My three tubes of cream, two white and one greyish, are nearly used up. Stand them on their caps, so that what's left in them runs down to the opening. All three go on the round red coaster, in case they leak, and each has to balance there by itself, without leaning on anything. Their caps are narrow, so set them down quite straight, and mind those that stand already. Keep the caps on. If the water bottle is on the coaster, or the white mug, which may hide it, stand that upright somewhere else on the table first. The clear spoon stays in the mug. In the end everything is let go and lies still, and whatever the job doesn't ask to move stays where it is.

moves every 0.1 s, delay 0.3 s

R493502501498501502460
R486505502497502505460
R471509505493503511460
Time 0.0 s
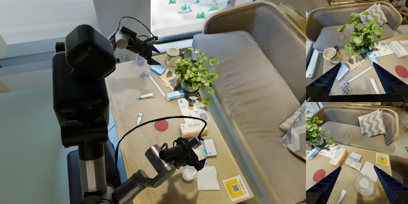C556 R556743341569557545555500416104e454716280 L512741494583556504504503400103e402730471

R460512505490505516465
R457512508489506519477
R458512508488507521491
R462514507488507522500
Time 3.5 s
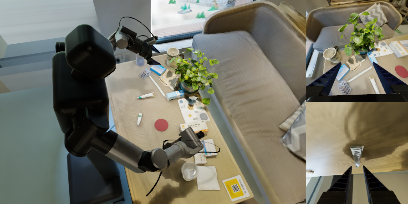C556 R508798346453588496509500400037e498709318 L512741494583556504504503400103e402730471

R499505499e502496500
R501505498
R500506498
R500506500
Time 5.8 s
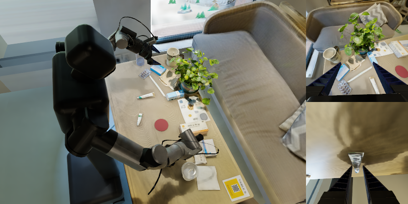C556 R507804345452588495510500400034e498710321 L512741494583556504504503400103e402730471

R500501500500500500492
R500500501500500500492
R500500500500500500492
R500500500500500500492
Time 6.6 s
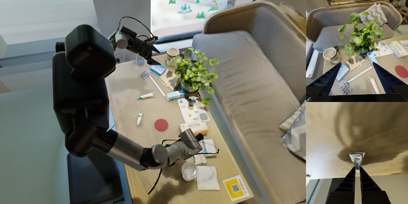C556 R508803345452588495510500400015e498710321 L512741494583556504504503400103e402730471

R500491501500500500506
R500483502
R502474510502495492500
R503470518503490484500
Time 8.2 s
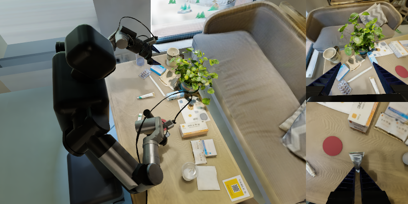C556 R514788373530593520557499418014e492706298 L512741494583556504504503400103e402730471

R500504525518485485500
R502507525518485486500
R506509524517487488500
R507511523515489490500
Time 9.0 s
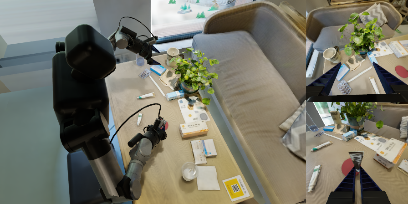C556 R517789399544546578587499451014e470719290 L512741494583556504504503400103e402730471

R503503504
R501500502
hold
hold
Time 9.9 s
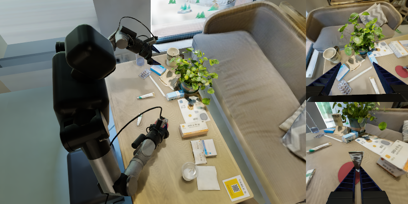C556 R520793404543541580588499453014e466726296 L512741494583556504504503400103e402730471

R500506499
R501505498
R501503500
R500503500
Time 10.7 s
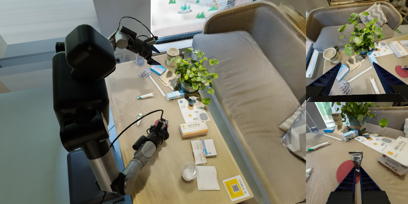C556 R521797404542540581588502453014e463728299 L512741494583556504504503400103e402730471

hold
R500500500500500500527
R500500500500500500527
R500500500500500500517
hold
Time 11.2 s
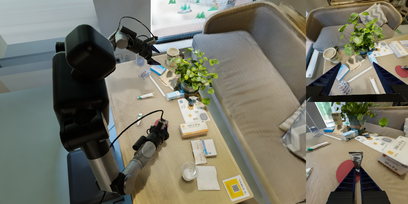C556 R521797404542540581588502453014e463728299 L512741494583556504504503400103e402730471

hold
hold
hold
hold
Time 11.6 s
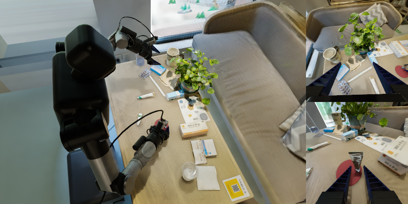C556 R521797404542540581588502453040e463728299 L512741494583556504504503400103e402730471

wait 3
R497497494 L497504494498499501460
R494494488 L495507488495499503460
R487488475 L490516474489498506460
R482483466 L486521464485496509464
R480476463 L483524459482494512476
R481470465 L484522460481493513490
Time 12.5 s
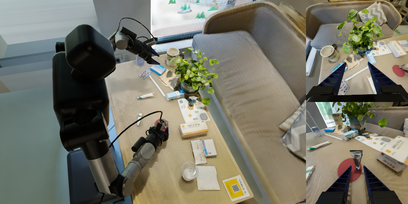C556 R519796401542540581588502453040e462727297 L511742492582558503505500400071e401730471

R486468475 L486521461481493513500
R491470484 L486520462481492514500
R495477493 L486519464481491515500
R497486495 L487519465482490516500e507498505
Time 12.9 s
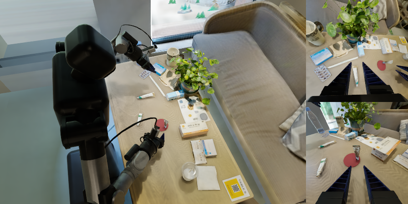C556 R512786386542541581588501453040e454718281 L503753475570571493518473405036e403733466

R498494498 L487520466483490517500e505496510
R500498499 L485520467485490518500
L486519466485489518500
L487519465486489518500e511500500
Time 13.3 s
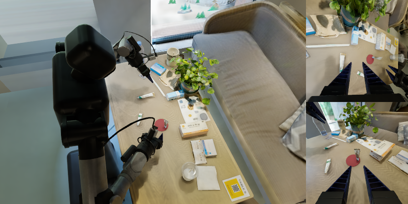C556 R510778383542540581588501453040e454711276 L498760462557580482537456418036e407735464

L487520466487489519500e509498504
L486520467488489520500
L485520465489488521500
L485520464490488521500e511501495
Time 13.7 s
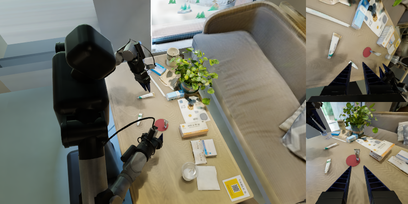C556 R510778382542540581588501453040e454711275 L491769446536588470564453439036e412735463

L485521463491488521500e509500498
L484523465493489521500
L484524462494489520500
L484526462495490520500e507502490
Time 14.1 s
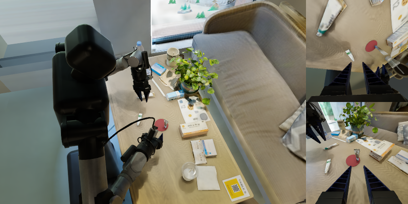C556 R510778382542540581588502453040e454711275 L486776433518590461584465458036e416736461

L486525469497492516500e506500499
L489525477499494512500
L493519486499497507500
L496513491499499503500e501497508
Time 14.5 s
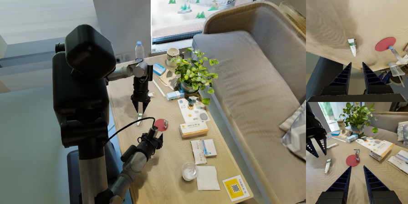C556 R510778382542540581588502453040e454711275 L479787417497589454597491477036e420737456

L499506497e500496512
L499503500
hold
hold
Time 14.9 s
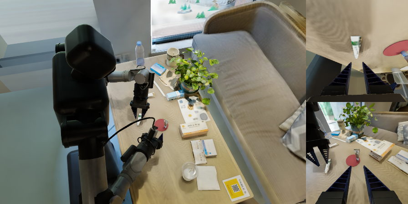C556 R510778382542540581588502453040e454711275 L477793412491587452598500481036e420737456

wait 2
L500502500
L500504500
L500506500500501500500e502495513
L499507500e503493517
L499507501
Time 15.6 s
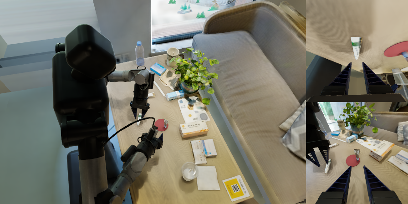C556 R510778382542540581588502453040e454711275 L477794411491588452598500481036e421736457

L499504499
L500504500
L500505500500501500500e503495509
L500506499e504495510
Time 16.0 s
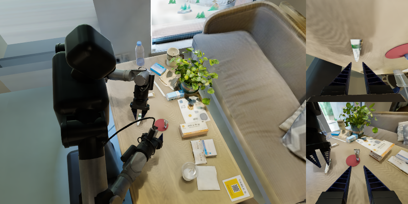C556 R510778382542540581588502453040e454711275 L476796411491587453598500480036e421735461

L500507501
L499506500500501500500
L500504500
L500504500
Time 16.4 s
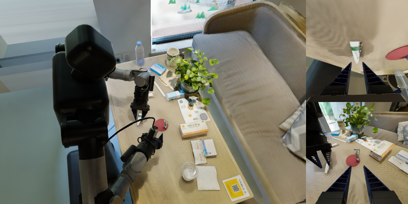C556 R510778382542540581588502453040e454711275 L477799411490588453598500480036e422734463

L500505500
L500506500e502498504
L500506499e502498504
L499506501
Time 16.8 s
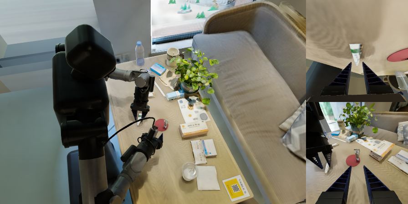C556 R510778382542540581588502453040e454711275 L477800411490588453598500479036e422734463

L499504500
L500504500
L500504500
L500504499
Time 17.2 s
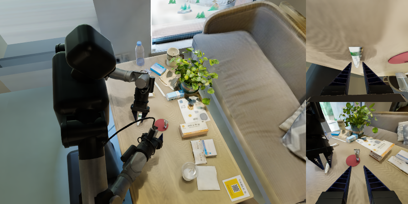C556 R510778382542540581588502453040e454711275 L477803411490587453598500479036e423733464

L500504499
L500500500
hold
L500499500
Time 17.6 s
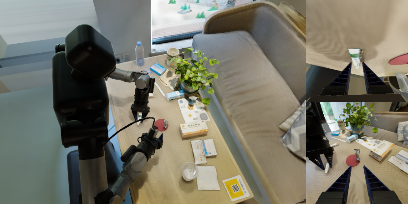C556 R510778382542540581588502453040e454711275 L477804411490587452598500479036e423733464

hold
hold
L499499500
hold
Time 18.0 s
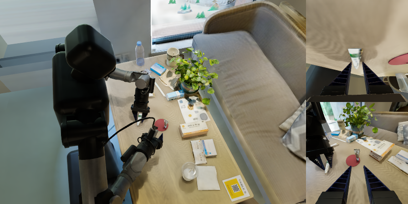C556 R510778382542540581588502453040e454711275 L477804411490587452598500479036e423733464

hold
hold
hold
L500500500500500500495
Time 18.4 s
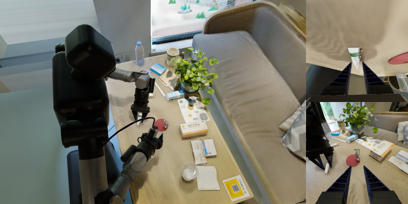C556 R510778382542540581588502453040e454711275 L477803411490587453598500479036e423733464

L500500500500500500495
L500500500500500500492
L500500500500500500492
L500500500500500500492
L500500500500500500492
L500500500500500500492
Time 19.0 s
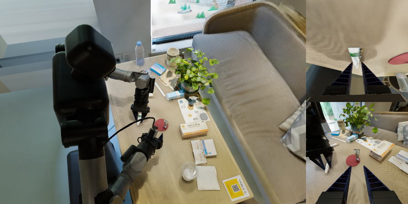C556 R510778382542540581588502453040e454711275 L477803411490587453598500479028e423733464

L500500500500500500492
L500500500500500500492
L500500500500500500493
L500500500500500500494
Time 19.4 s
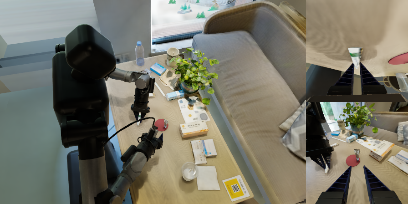C556 R510778382542540581588502453040e454711275 L477803411490587453598500479017e423733464

L500500500500500500495
L500500500500500500495
L501492500500500500506
L502484500
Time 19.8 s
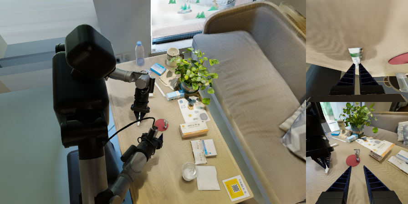C556 R510778382542540581588502453040e454711275 L477803411490587453598500479012e423733464

L506478500498505492500
L510477500497511484500
L510481500497514480500
L512484499497515478500
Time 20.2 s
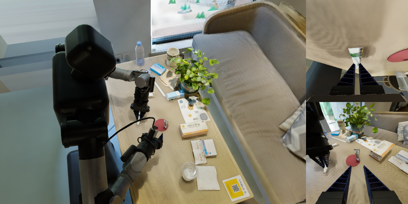C556 R510778382542540581588502453040e454711275 L477799411491587453597498477012e423733465

L512488499498515477500
L513490500499514477500
L513493500501514477500
L513495500502514477500
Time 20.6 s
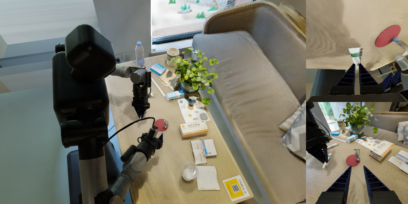C556 R510778382542540581588502453040e454711275 L481793411504586450588474461012e419731469

L512496499502514477500
L512497499503514477500
L512498499505514477500
L512498499506513477500
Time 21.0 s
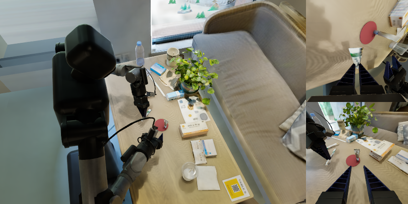C556 R510778382542540581588502453040e454711275 L487789411524582448561445442012e412730472

L512499499507512477500
L512499499508512477500
L511500498509512477500
L511500499509511477500e487501495
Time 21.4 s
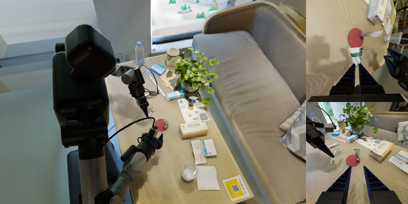C556 R510778382542540581588502453040e454711275 L493789411541575447526435428012e406729474

L511501498510510478500e488503493
L513502498511509478500
L513502496512509478500
L512503497513508478500
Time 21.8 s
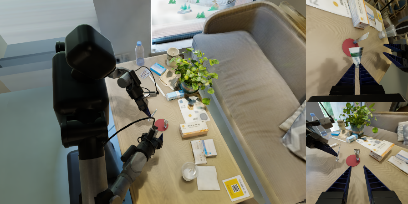C556 R510778382542540581588502453040e454711275 L497788411554566448495441419012e402729473

L513504496514507479500
L513506495514507479500
L513506494513506481500
L512507495513504484500
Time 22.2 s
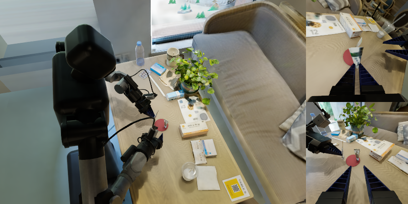C556 R510778382542540581588502453040e454711275 L504789411570554452465467412012e399730470

L513507493509502488500
L513509493505501493500
L512508494503501497500
L511505495
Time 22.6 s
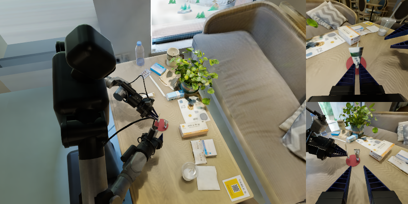C556 R510778382542540581588502453040e454711275 L510791409579543456454495412012e399733465

L506502497
L502500498
hold
hold
